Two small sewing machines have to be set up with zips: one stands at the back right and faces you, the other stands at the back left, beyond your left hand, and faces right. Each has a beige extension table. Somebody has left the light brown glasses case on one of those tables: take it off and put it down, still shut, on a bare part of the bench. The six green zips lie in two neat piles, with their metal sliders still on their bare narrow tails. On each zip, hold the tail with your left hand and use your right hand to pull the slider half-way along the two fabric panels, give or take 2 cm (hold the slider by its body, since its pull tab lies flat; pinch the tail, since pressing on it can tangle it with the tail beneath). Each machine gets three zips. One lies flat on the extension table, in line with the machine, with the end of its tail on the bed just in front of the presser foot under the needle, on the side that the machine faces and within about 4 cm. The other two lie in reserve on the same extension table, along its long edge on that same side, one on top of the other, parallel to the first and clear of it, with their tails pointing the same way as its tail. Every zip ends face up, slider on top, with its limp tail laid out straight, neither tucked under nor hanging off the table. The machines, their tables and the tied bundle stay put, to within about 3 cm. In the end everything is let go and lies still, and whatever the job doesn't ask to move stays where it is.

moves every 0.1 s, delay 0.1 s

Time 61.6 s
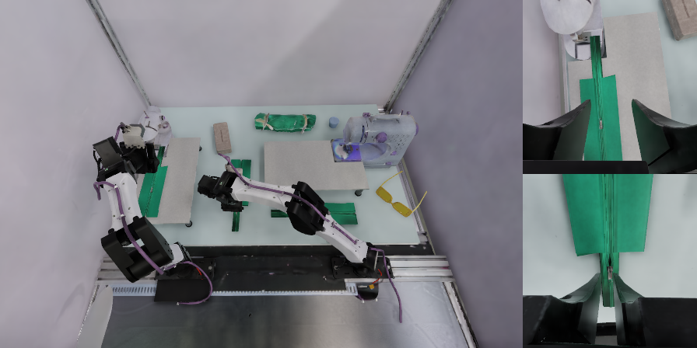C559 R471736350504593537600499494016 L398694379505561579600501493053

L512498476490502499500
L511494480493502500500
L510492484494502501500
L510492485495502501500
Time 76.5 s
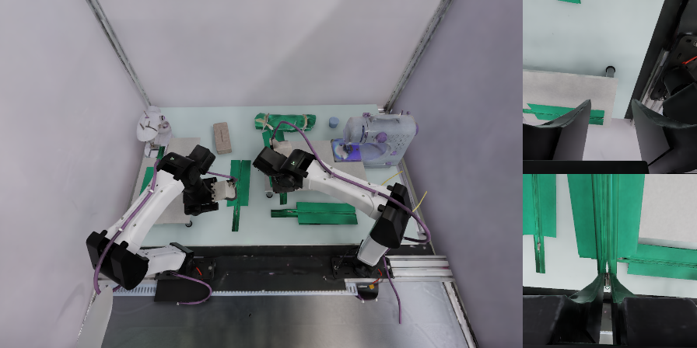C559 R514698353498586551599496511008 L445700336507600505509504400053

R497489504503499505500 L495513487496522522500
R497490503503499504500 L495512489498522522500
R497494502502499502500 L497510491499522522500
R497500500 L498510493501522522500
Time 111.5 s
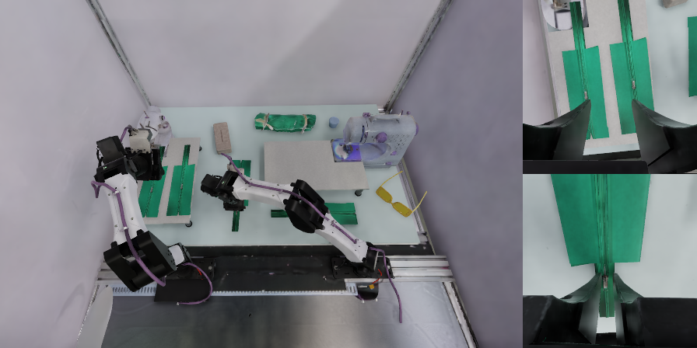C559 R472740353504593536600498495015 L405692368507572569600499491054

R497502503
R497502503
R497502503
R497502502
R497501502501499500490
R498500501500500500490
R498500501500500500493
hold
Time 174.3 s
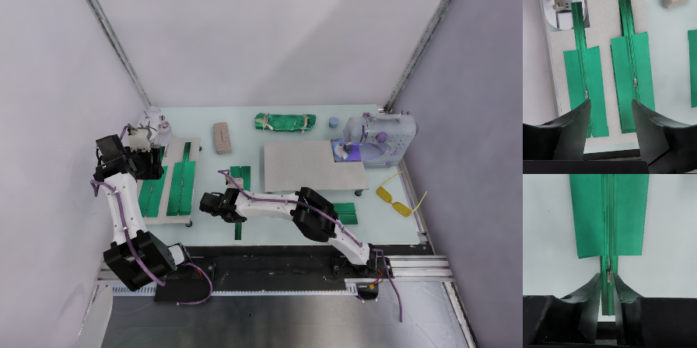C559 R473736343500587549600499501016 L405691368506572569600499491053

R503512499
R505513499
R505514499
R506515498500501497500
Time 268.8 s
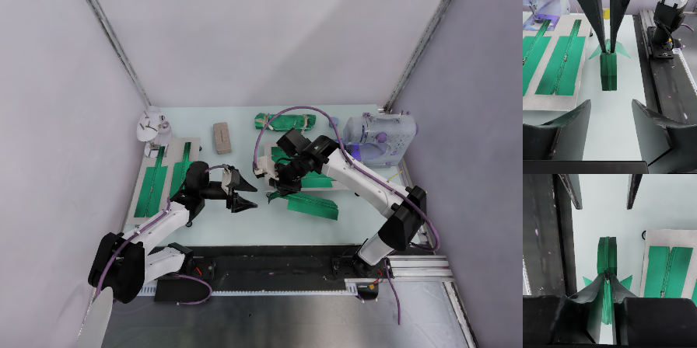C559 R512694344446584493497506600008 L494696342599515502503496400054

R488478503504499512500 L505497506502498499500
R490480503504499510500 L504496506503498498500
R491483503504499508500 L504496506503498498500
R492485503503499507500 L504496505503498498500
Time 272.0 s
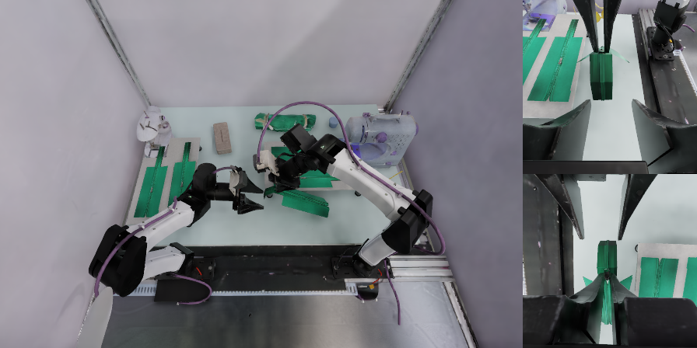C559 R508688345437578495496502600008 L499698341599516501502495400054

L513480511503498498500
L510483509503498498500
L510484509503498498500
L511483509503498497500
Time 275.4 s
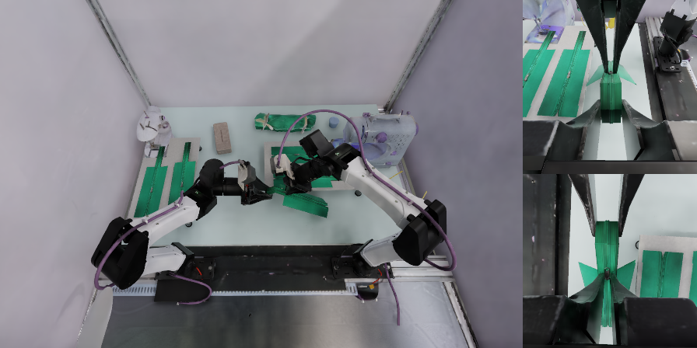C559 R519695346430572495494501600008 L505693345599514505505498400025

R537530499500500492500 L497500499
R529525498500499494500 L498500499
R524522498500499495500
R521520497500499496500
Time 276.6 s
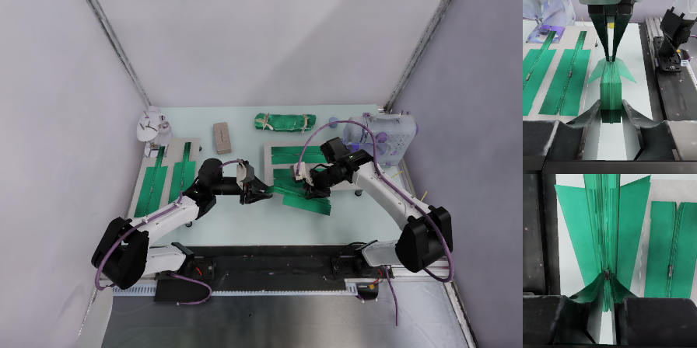C559 R534706347435576497497501600008 L505693345599514505505498400025

R506509495 L500500498
R505509495 L500500498
R505508495 L500500498
R504508495
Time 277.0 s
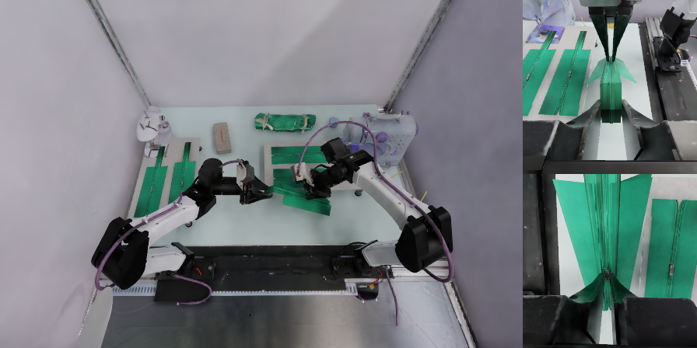C559 R535707347436577497496501600008 L505693345599514504505498400024

R504507496
R502504497
R501503498
hold
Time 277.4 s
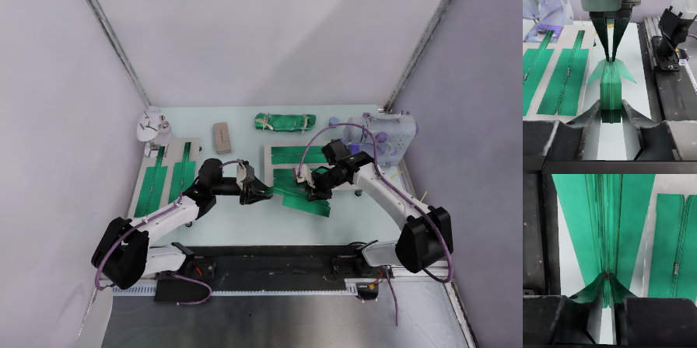C559 R536708346436577496496502600008 L505693345599514504504497400024

hold
hold
L501500500500500500530
L501500501500499500530
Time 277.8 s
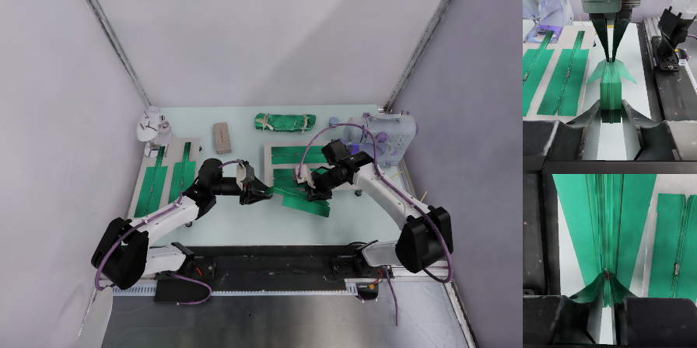C559 R536708346436577496495502600008 L505693344599514503504497400026

L501500502500499500526
L500501504
L500501505
L500502504
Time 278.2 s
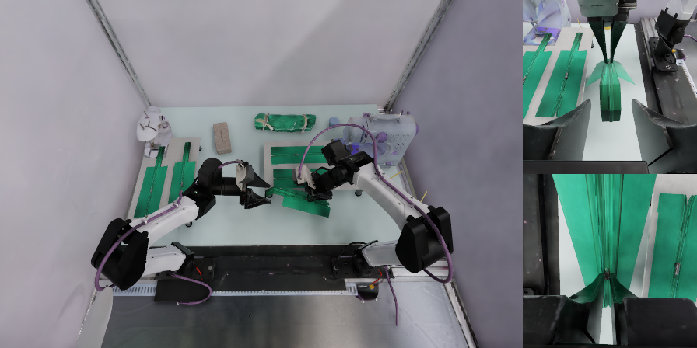C559 R536709346437577496495501600008 L505692344599513502502498400053

L500502504
L500502504
L500502504
L500502503
L500502502
L489501501500499501500
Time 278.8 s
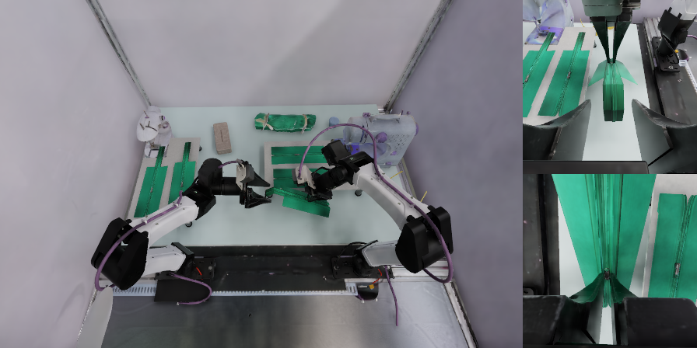C559 R536709346437577496495501600008 L505692345599513504504498400053

L478501501499499502500
R499498501499503498500 L464500502499497503500
R499496501500506496500 L454501501499497504500
R499495502500507494500 L455504497498499505500
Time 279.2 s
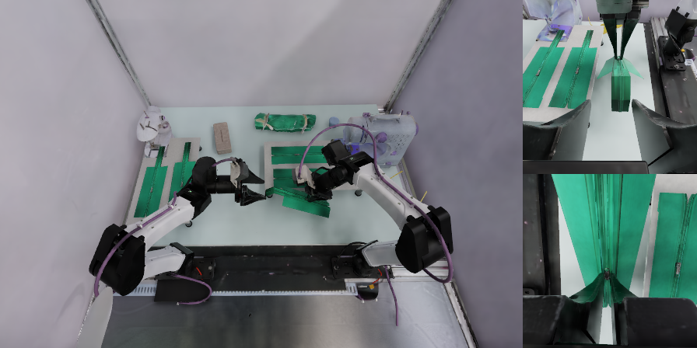C559 R537709346437578496496502600008 L498690348599513510510500400053

R499491503501510492500 L456508495496500506500
R498487505502512490500 L457509495494500506500
R498484508503514490500 L459505495495500506500
R499483508503516489500 L459501495496500505500
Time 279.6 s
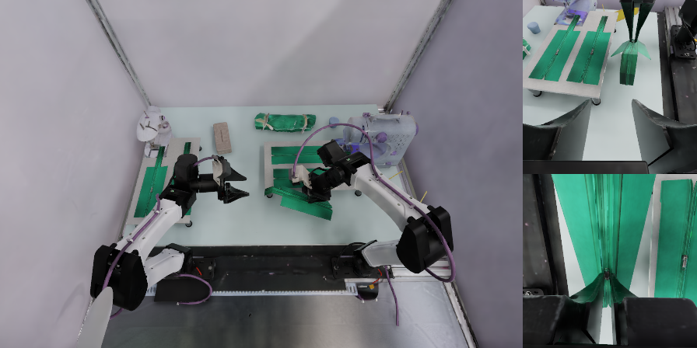C559 R536709345444583499505505600008 L484691351597519518518501402053

R501484508502518489500 L459500493495500505500
R502486508501517489500 L461501492495500504500
R501486509500518489500 L461502492493499504500
R501489509499519489500 L461503491493499503500
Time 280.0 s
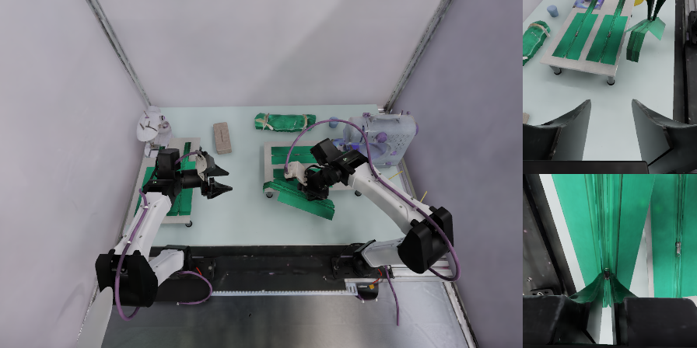C559 R536705346453588506519503598008 L470690355593526526526504403053

R501491508499518490500 L464501490493499502500
R502490508499520489500 L465498490494499501500
R502489509499523489500 L467496489494499500500
R501487511498526489500 L473494490494498499500
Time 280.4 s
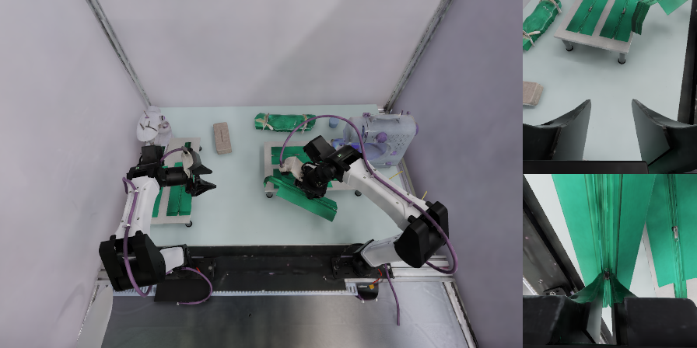C559 R536703347463592510535504594008 L456691358589535531532503405053

R501489510497527489500 L478494490495498498500
R502489510497528490500 L488495488495499497500
R502490509497528490500 L493495489495500497500
R503491508497529491500 L498496490495500497500
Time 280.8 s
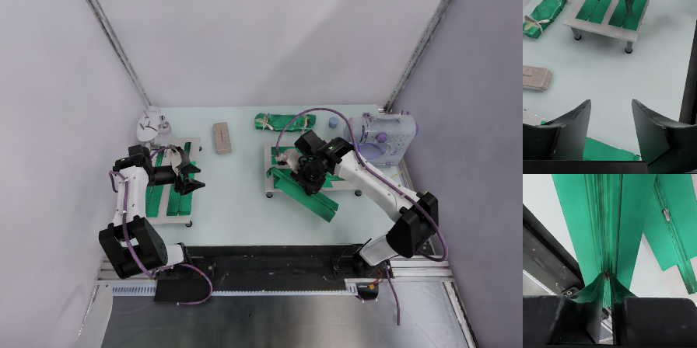C559 R536701349475596513557503582008 L448690359587537534535504406053

R502491509497529492500 L501496491496501496500
R503492509497529493500 L502496491496500496500
R503492509497529493500 L502496492496500496500
R503492509497529494500 L502495493495499495500
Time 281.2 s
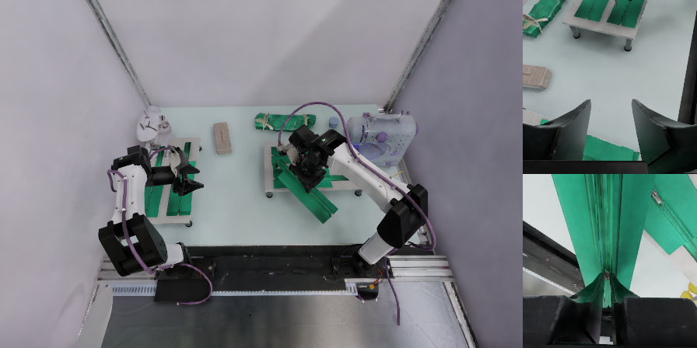C559 R535699351485598513576503565008 L447690358587537533534504406053

R504493509497530495500 L502496493495499495500
R504494509498530496500 L502496494496499496500
R506494510498531496500 L503496495497500496500
R506494510499531496500 L503496497498500497500
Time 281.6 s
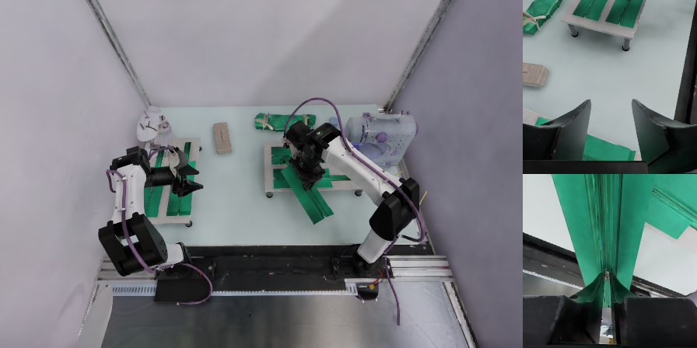C559 R535698352492599511590503543008 L447690357587538533535501406053

R505494511499531496500 L503496498499500497500
R505495510499530496500 L502497500
R505496511499530497500 L502497501
R505497511500530497500 L501498501
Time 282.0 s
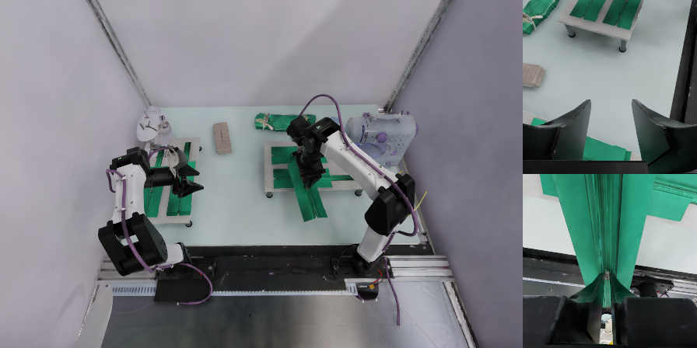C559 R535697354496600509599502516008 L447690356587537532535499406053

R506497511500530497500
R506497511501530497500
R506496512501531497500
R507497512501531497500
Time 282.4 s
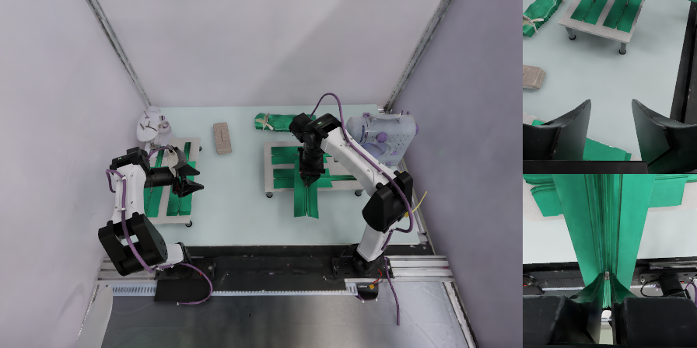C559 R535697356499600507599502488008 L448689357588535532535499406053

R508497512501531497500
R509498512501530497500
R510498512501530497500
R510498513501530497500
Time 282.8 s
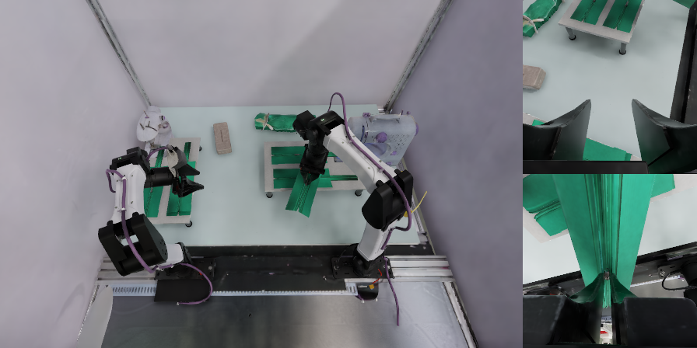C559 R537697358501600505592501461008 L448689357588535532535499406053

R511498514501530497500
R512498514501530497500
R513499514501530497500
R515499514501530497500
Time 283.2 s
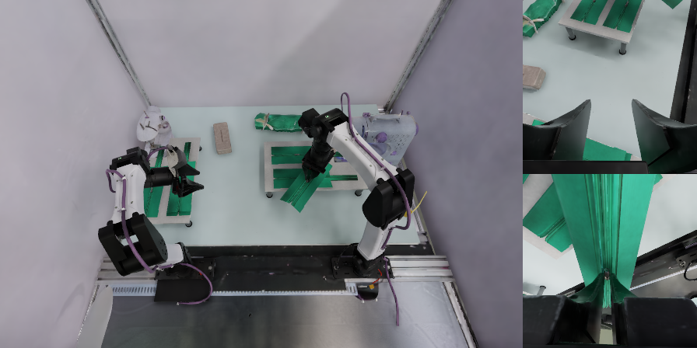C559 R539697361502600504577501437008 L448689357588535532535499406053

R516500514501530497500
R517500514500530497500
R518501514500530498500
R520502514500529498500
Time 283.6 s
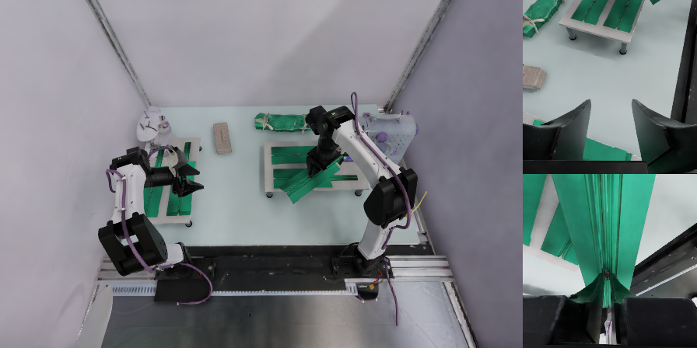C559 R542697365503600503556501417008 L448689357588535532535499406053

R521503514500529498500
R523504515499529498500
R523504514499527498500
R519505510499521498500
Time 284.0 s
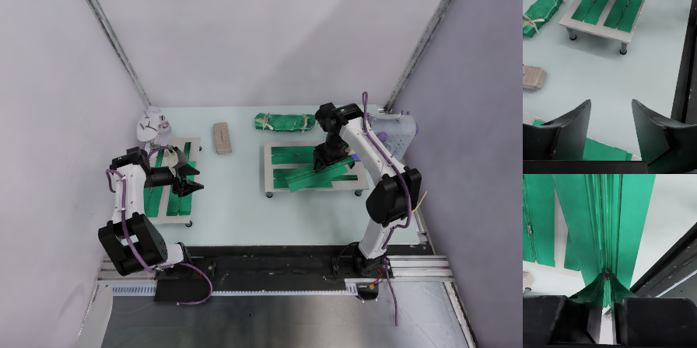C559 R547697370503600503531502405008 L448689357588535532535499406053

R516505508499517498500
R514506507498514497500
R513506507498512497500
R513506506498510497500
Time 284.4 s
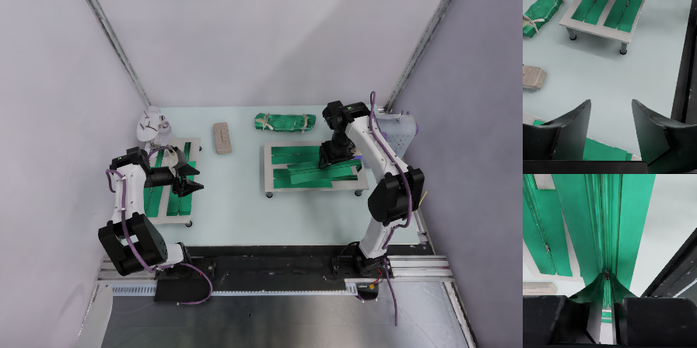C559 R551697372503600502514502401008 L448689357588535532535499406053

R512505505499509498500
R512504505499508498500
R512504505500508498500
R511504505500506498500
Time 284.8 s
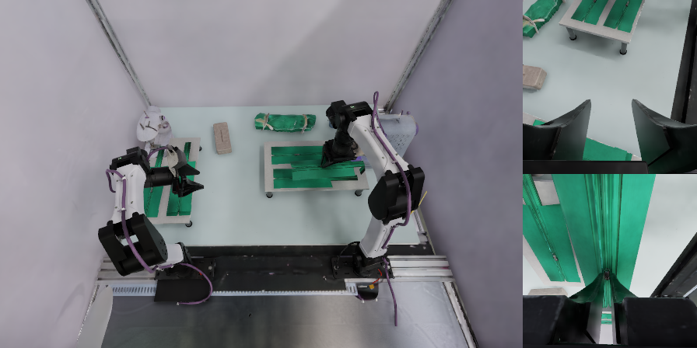C559 R554698374503600501506501400008 L448689357588535532535499406053

R509504504499505498500
R507504502499503498500
R505504502499502498500
R504504501
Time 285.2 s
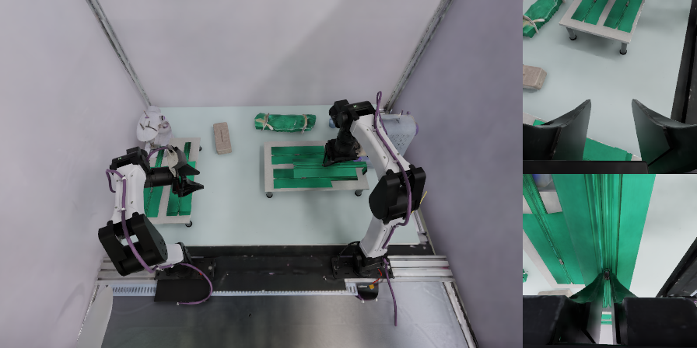C559 R556698375503600501501501400008 L448689357588535532535499406053

R504504501
R504504501
R504503501
R504503500
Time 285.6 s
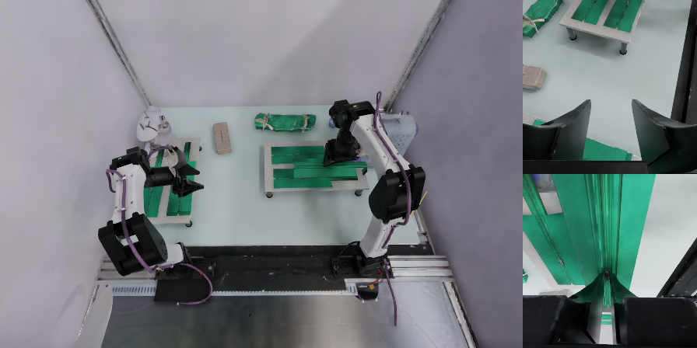C559 R556699375504600501501501400008 L448689357588535532535499406053

R503501500
R503500500
R502500500
hold
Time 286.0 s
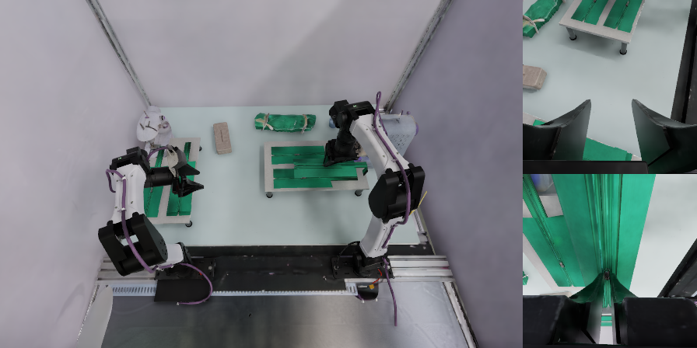C559 R556699375504600501500501400008 L448689357588535532535499406053

hold
hold
hold
hold
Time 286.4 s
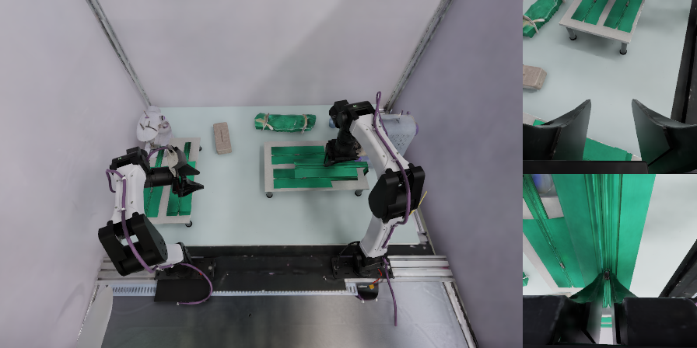C559 R557699375505600501500501400008 L448689357588535532535499406053

R498505499
R496510499500501501500
R490516499
R484519501
R476516503502501502500
R469514504503500502500
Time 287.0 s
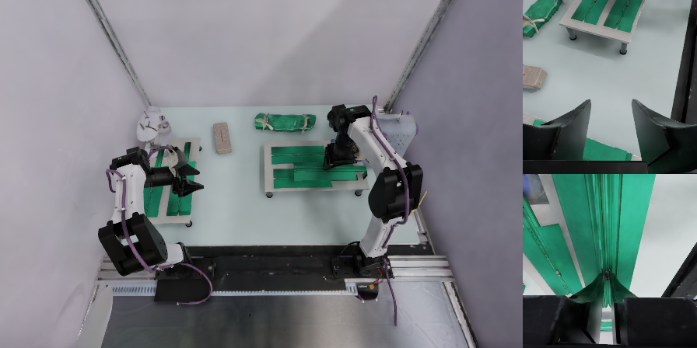C559 R556704374506600498498498400008 L448689357588535532535499406053

R467514504503500502500
R468516504
R471518503
R474517503
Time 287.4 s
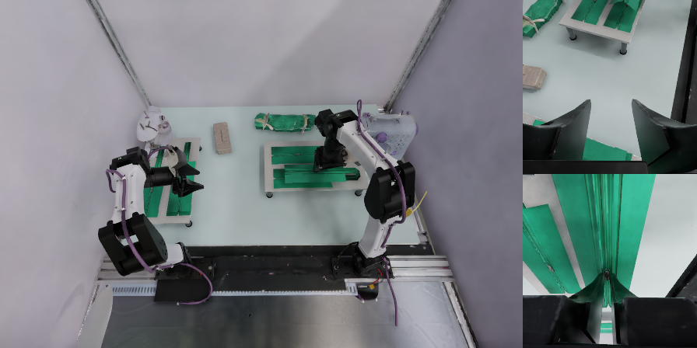C559 R548708375506600500499500400008 L448689357588535532535499406053

R478515502
R482513502
R485512502
R487511501
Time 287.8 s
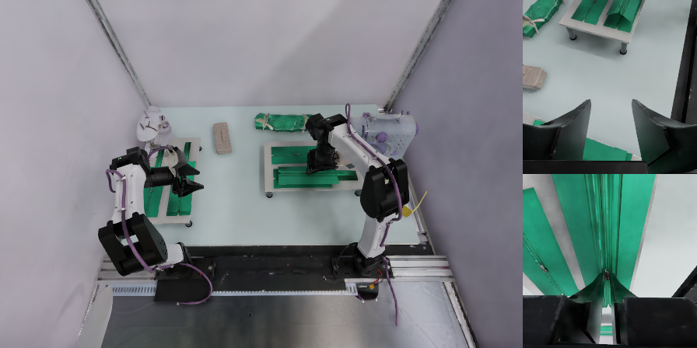C559 R542713375506600500498501400008 L448689357588535532535499406053

R488510500
R489509500
R489510499
R490509499
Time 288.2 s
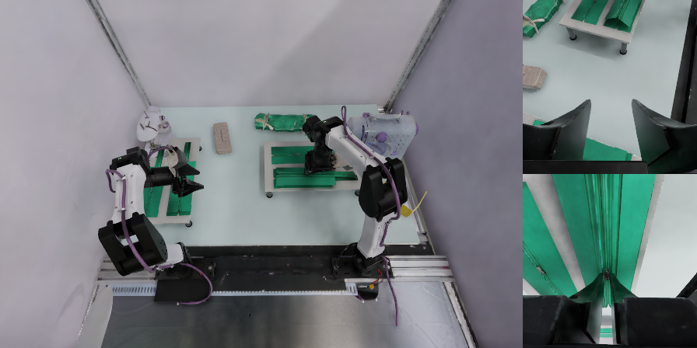C559 R541715376505600501498501400008 L448689357588535532535499406053

R491508499
R492506499
R493505499
R493504498
